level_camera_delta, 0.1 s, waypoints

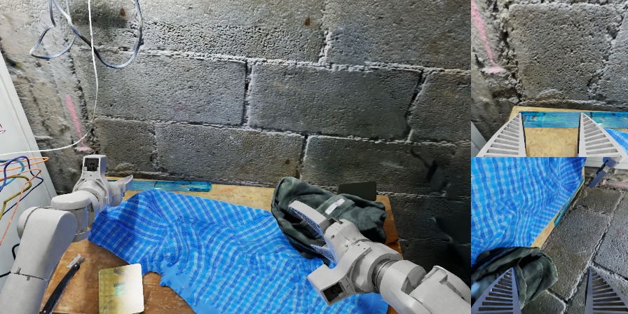R 164 699 550, -36 49 79, -49 -82 29, 98. L -312 819 795, -2 55 83, 100 2 1, 75. Camera 917, 1 68 74, 100 -2 0

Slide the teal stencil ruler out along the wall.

R499500499500501500501 L528496462498496498515
